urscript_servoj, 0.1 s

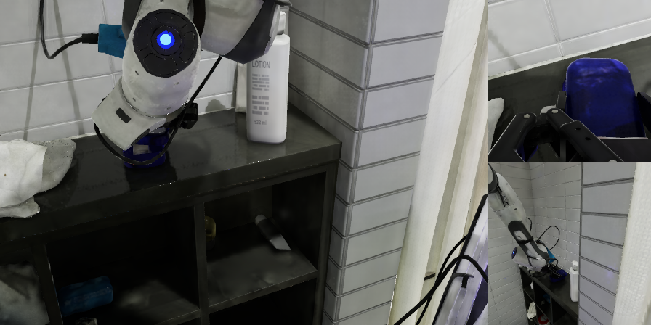R joints -6 32 -9 -120 -130 157 -12, 609 -195 339, 56 -51 -65, -75 -65 -14, 71. Camera 73 412 738, 43 -75 -51, -87 -50 0
servoj([-0.0985, 0.5573, -0.1574, -2.0947, -2.2759, 2.7434, -0.2147])
rq_move(51)

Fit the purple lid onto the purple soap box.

servoj([-0.0920, 0.5491, -0.1579, -2.1039, -2.2682, 2.7381, -0.2204])
rq_move(169)
